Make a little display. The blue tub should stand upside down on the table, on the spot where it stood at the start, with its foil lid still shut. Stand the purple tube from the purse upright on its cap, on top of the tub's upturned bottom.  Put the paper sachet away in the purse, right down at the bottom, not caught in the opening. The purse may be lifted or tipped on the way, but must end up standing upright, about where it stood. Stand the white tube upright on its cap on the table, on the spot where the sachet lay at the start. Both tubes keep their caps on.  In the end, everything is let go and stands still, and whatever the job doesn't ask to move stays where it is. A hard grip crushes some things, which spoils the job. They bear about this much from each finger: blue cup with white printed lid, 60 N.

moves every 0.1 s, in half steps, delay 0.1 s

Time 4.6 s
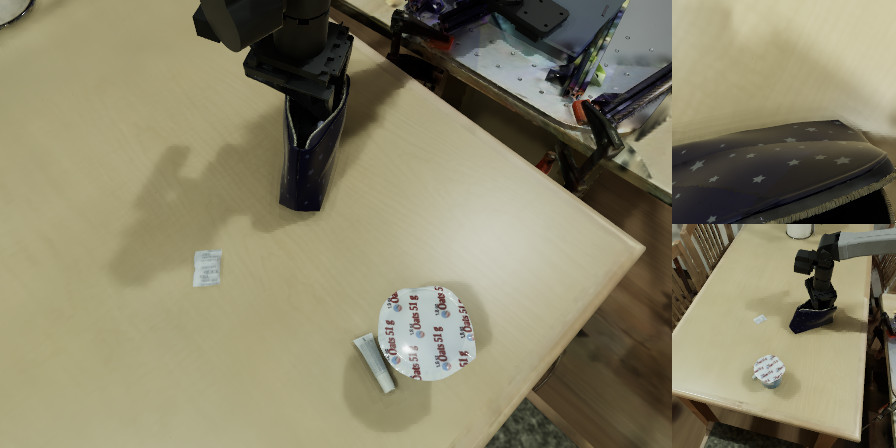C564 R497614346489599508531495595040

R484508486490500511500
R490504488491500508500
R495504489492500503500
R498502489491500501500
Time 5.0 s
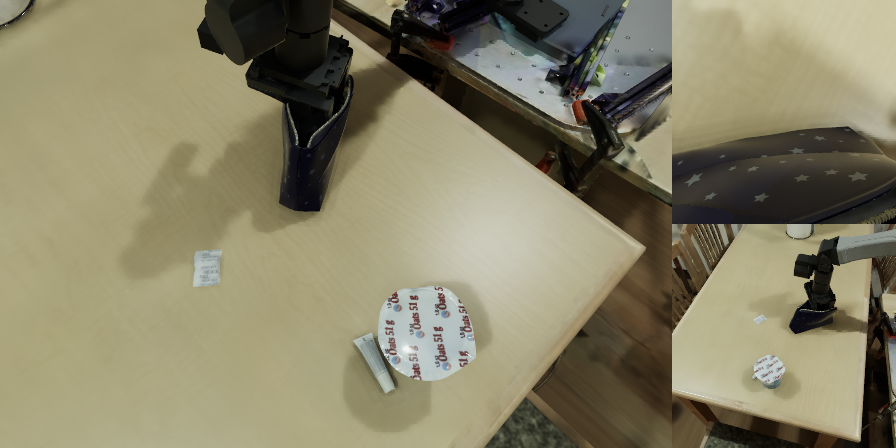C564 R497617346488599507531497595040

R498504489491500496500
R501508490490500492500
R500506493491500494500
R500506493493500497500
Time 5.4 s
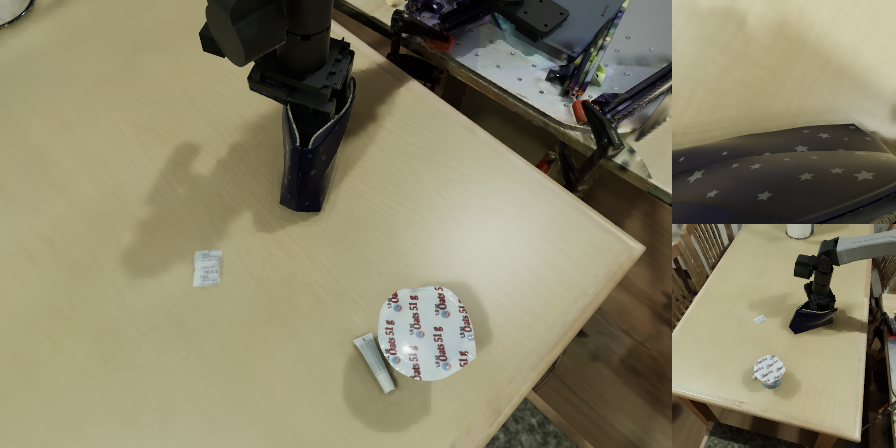C564 R497617345490599505531498595040

R497506495
R496506498
R496506498
R496506498
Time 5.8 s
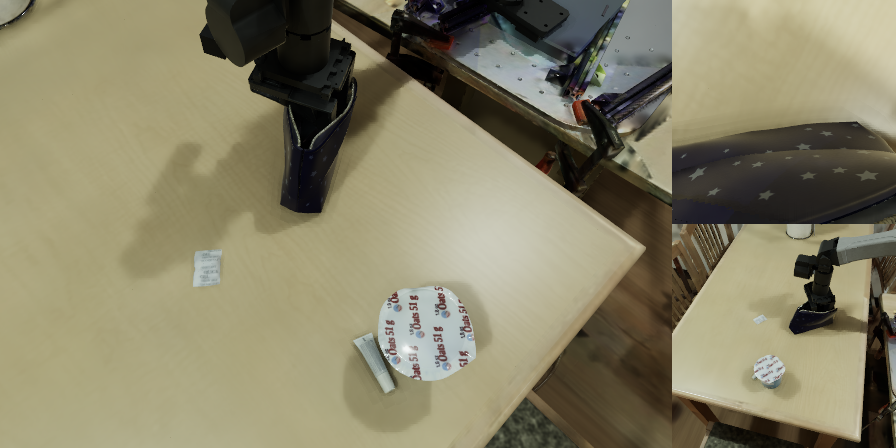C564 R498617344491600504531499595040

R494506499
R494504499
R494502499
R496502498
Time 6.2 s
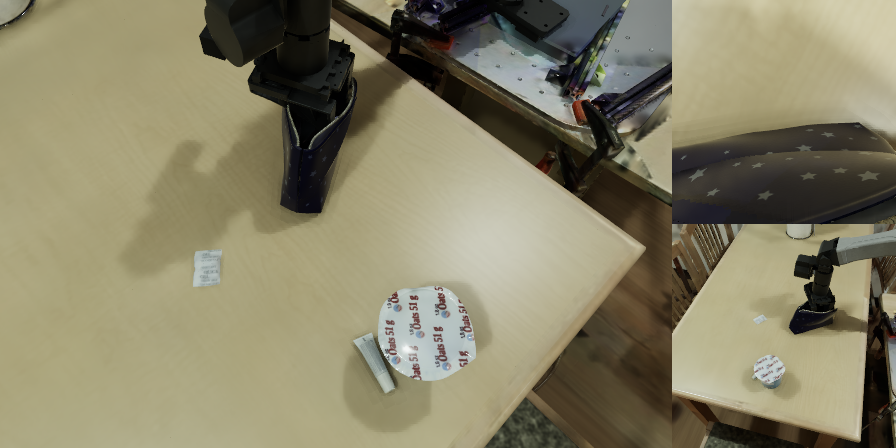C564 R498618344492600503532500595040

hold
hold
hold
hold
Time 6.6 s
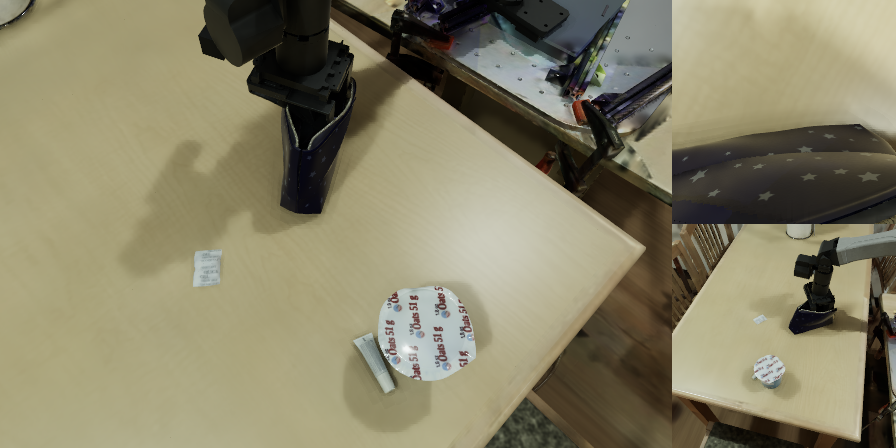C564 R497618344491600502532501595040

R500500500500498500495
R500500500500498500495
R501500502502498499490
R501500502502500499490
R501500502502500499495
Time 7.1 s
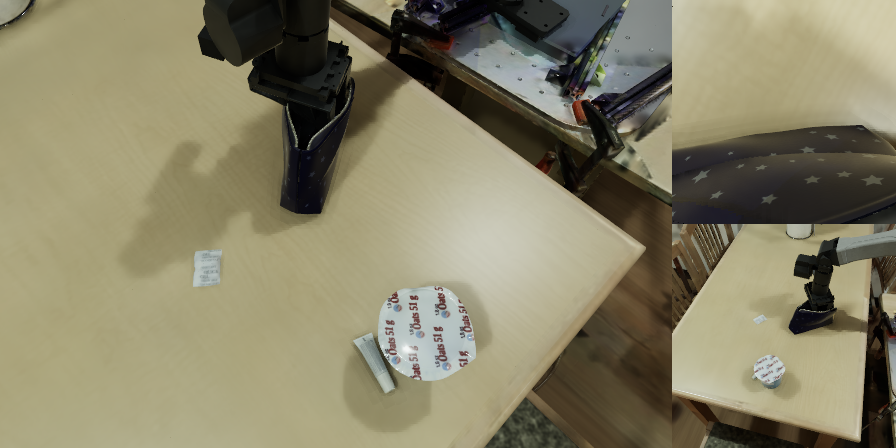C564 R497618344491600502531501595019

R501500502502500499491
R501498502502500499490
R501498502500500500492
R501498502502500499493
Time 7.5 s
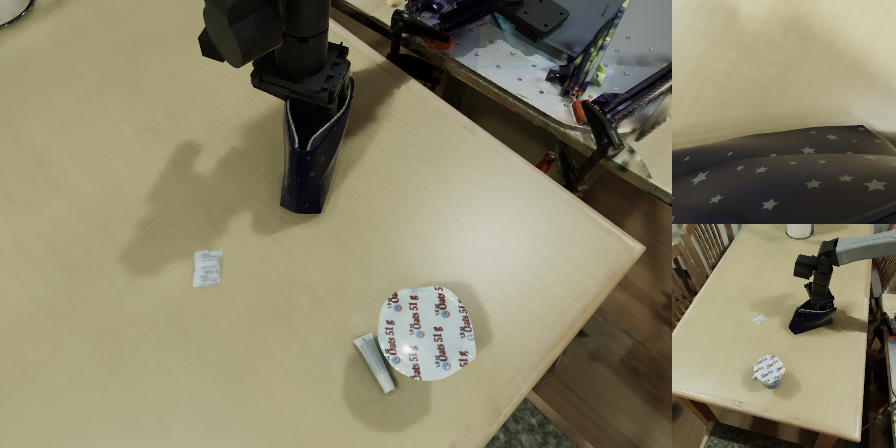C564 R497618344491600502531501595016

R501498502500500500495
R501498502502500499495
R501498502500500500505
hold
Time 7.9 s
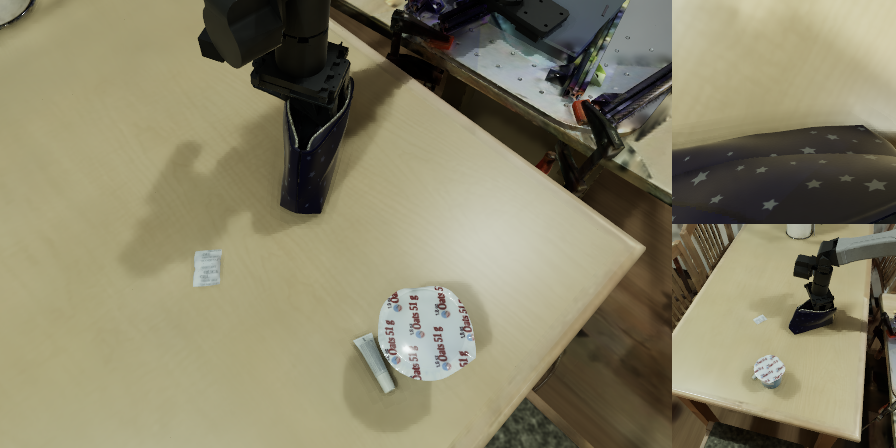C564 R497618344491600502531501595016

hold
R499482503
R495466503
R495438503
R492416503
R503406505503500505500
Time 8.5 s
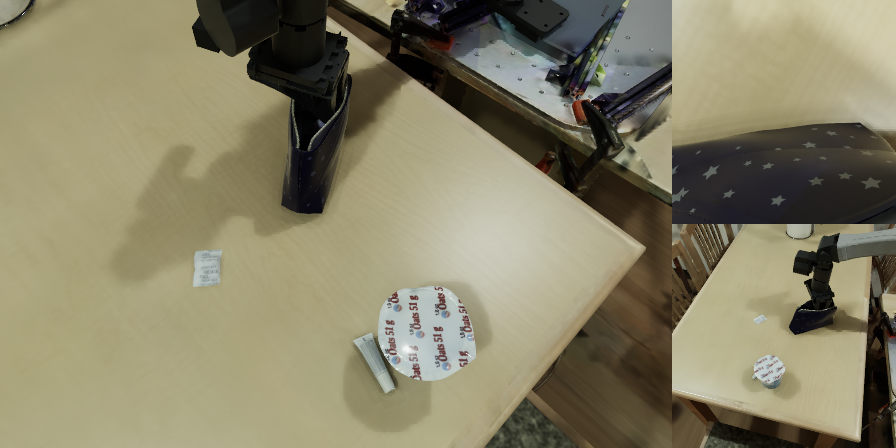C564 R496611343490600501531502595016

R515406509505502508500
R533418510512502519500
R541422509515504531500
R546412502514504541500
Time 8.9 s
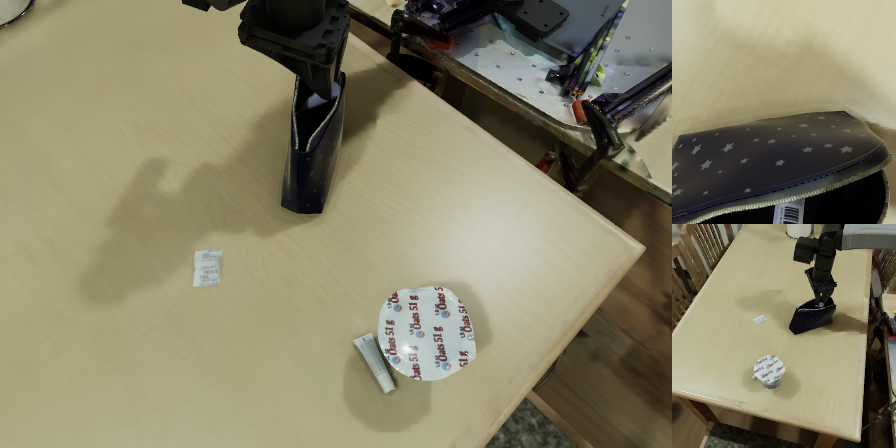C564 R497602343487599504530500595016

R540406500511506547500
R523414514511506550500
R507424526512506552500
R476444551507498545500
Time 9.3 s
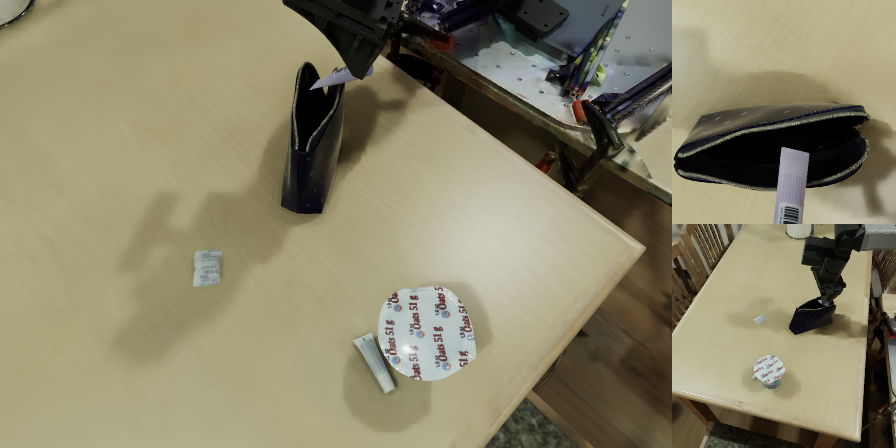C564 R506590340466594509526500597016

R446458568502492541500
R424466574498486537500
R414472569495480537500
R414478559493474538500
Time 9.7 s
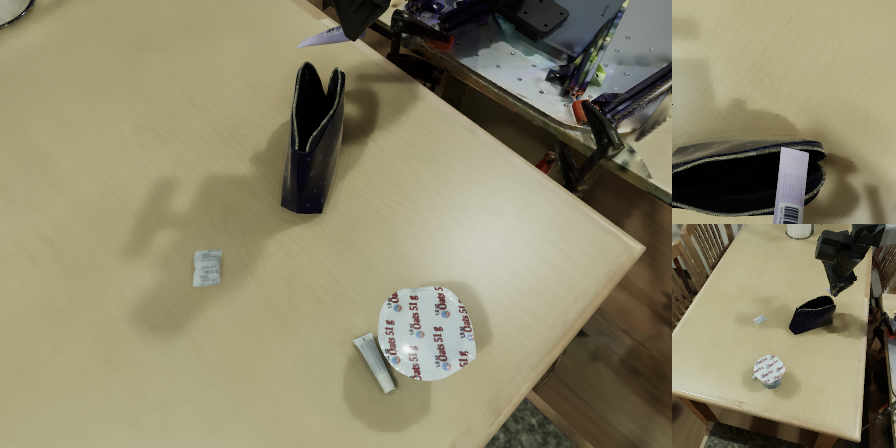C564 R500586354452587512522499598016

R418484554495470537500
R437480528493476530500
R440488524493476530500
R442498528496474531500
